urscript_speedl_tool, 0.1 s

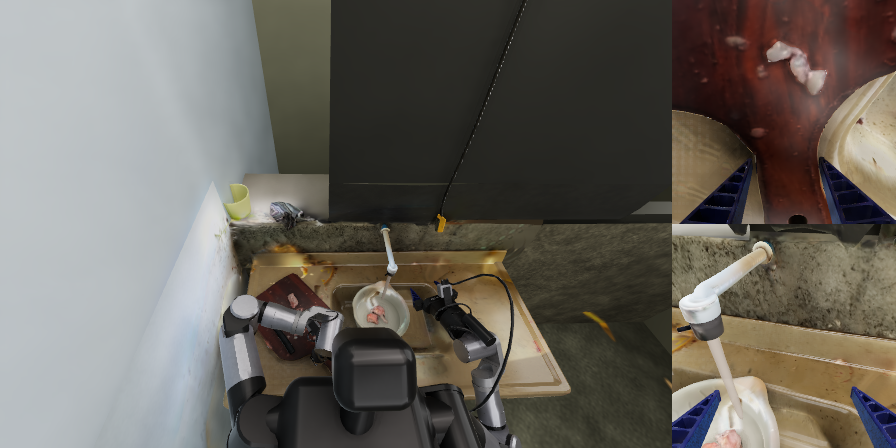R 366 909 526, -29 29 91, 95 -1 31, 103. L -5 1094 324, -7 99 9, 81 0 59, 56. Camera 1216, 2 73 68, 100 -3 0

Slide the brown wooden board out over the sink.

speedl(in_tool([0.000, 0.000, 0.000, 0.00, 0.00, 0.00]), a=5) # right
rq_move(0) # right
speedl(in_tool([0.028, -0.053, 0.004, -0.07, 0.01, 0.61]), a=5) # left
rq_move(173) # left
